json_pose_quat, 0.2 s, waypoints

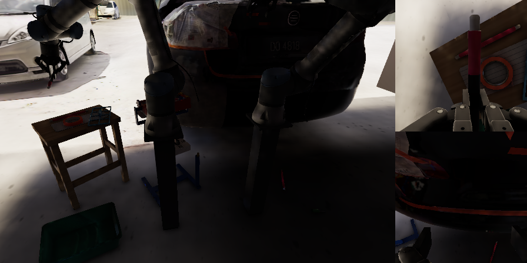R 381 -311 1031, 49 -1 -87, -1 -100 1, 88. L 378 766 772, 14 23 -96, 14 -97 -21, 13. Camera -888 276 1096, 85 -18 -49, -20 -98 0
{"right": {"position": [0.381, -0.311, 1.031], "rotation": [0.006, 0.968, -0.001, 0.252], "gripper": 0.088}, "left": {"position": [0.378, 0.766, 0.772], "rotation": [0.114, -0.988, -0.061, -0.080], "gripper": 0.013}}

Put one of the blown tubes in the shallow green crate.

{"left": {"position": [0.327, 0.858, 0.772], "rotation": [0.141, -0.974, -0.158, -0.077], "gripper": 0.000}}
